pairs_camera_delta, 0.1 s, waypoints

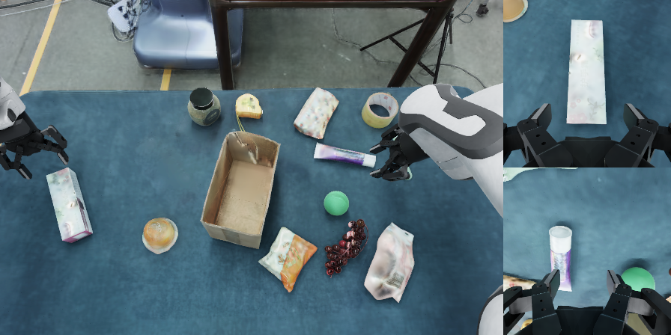R 314 -15 841, -40 30 87, -12 92 -37, 56. L -514 3 842, 22 75 62, -90 40 -16, 85. Camera 867, 0 -39 -92

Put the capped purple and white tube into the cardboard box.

R: position x=+10 y=-22 z=+9 rotation rx=+0.4 ry=-1.6 rz=+2.8 grip=-1 | L: position x=+0 y=+0 z=+0 rotation rx=+0.0 ry=-0.1 rz=+0.0 grip=-1
